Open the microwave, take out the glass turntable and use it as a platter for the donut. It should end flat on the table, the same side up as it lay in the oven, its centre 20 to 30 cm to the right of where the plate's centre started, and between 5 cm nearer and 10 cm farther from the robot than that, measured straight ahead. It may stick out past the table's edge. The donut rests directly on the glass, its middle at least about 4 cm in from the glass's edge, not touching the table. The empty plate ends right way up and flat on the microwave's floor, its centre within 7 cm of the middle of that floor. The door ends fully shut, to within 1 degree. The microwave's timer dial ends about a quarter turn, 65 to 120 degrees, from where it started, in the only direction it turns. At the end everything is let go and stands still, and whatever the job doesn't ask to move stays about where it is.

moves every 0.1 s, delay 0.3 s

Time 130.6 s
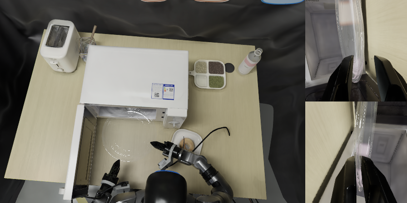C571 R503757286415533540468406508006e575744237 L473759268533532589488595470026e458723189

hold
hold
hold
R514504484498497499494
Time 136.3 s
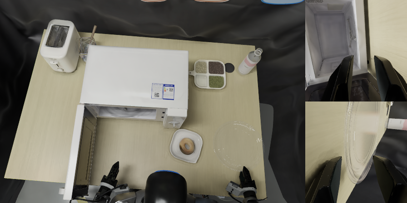C571 R608776260507548588500412548039e588723202 L474758267534531589488595471025e457721189

R484461523504500534529 L525513517489514505500
R481461526504500538510 L527513513490513505500
R476466527500501539500 L531513507492513504500
R471472527496500539500 L533513503494513503500
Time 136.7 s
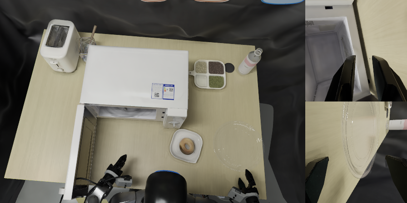C571 R606769257497550587515414550075e589717201 L482761275548543576475590465020e449727198

R464481528490500538500 L536514499495513503500
R460489528486500537500 L537514497496513503500
R457495527482500535500 L537515496497513503500
R457499526480500534500 L538514496497513503500
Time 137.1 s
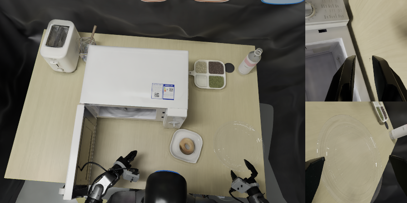C571 R598759266474548584549432554081e593711207 L493765278558550564465586464020e445734209

R456504522478500528500e503496514 L537515496497513504500
R455507519477499521500e502498512 L538515496497513504500
R453512514475497508500 L537516496497513504500
R453513514475495498500 L537516496497513504500
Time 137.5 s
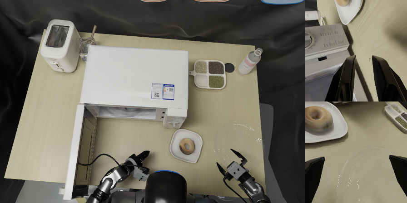C571 R584758276452550572567468567081e595706215 L507769277566553552457584468020e447742217

R452520507473494490500 L537515495497514504500
R453525502472494486500 L538515495497514504500
R470520495480496489500 L524511496498510504500
R490514490487498493500 L510507497499505503500
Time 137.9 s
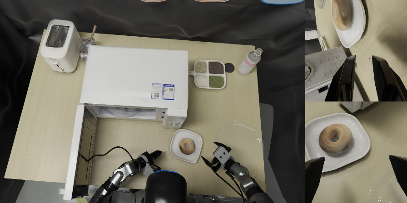C571 R568761284445563554566492575081e596706221 L520773277571557541450582473020e453749226

R501507492494500497500 L501503498
R499499499
R497497502
R497496502
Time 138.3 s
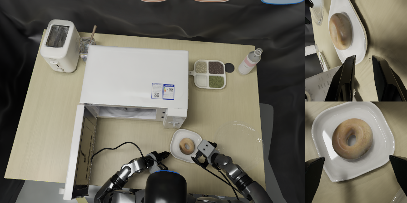C571 R559768285451579537562501579081e596711227 L527777275573560532445580475020e458752232

R498496502 L501499502
R498497501
R499498502
R500499502
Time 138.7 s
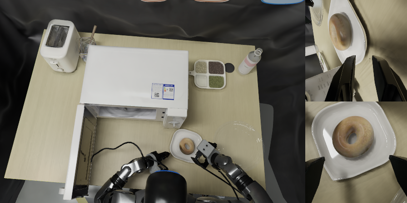C571 R559768284452580537562502579081e596711228 L527777275573560532445580476020e458752232

hold
hold
hold
R492509506
